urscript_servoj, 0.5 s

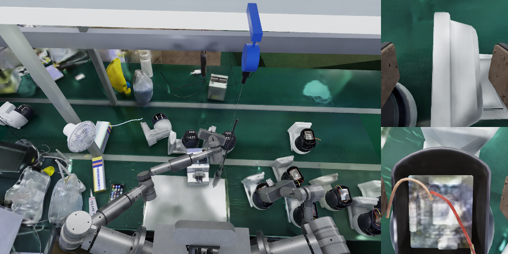R joints 87 -98 -72 -134 30 106 -16, 312 -342 190, 38 17 -91, 45 -89 2, 78. L joints 16 121 -50 -37 -2 72 -58, 655 -61 169, 67 1 -74, -20 -96 -19, 59. Camera -103 36 1376, 55 2 -83, 4 -100 1
servoj([1.5130, -1.7063, -1.2485, -2.3462, 0.5225, 1.8443, -0.2760]) # right
rq_move(0) # right
servoj([0.2745, 2.1137, -0.8797, -0.6536, -0.0409, 1.2482, -1.0095]) # left
rq_move(61) # left

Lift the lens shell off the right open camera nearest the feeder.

servoj([1.4774, -1.7114, -1.2843, -2.3105, 0.5001, 1.7718, -0.2900]) # right
rq_move(45) # right
servoj([0.4358, 1.8803, -0.8771, -1.2096, -0.2662, 1.1646, -0.4324]) # left
rq_move(0) # left
